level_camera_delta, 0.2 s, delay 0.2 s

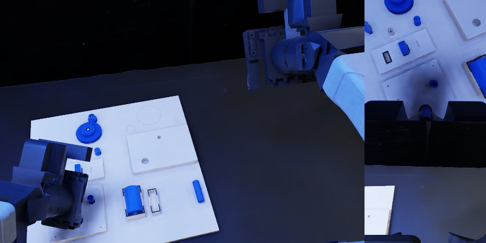R 167 497 496, -15 68 72, 98 0 20, 74. L -218 686 297, 10 87 48, 98 0 -20, 13. Camera 725, 0 78 62, 100 0 0

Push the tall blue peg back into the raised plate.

R500500500500500500500 L500483500500500500487
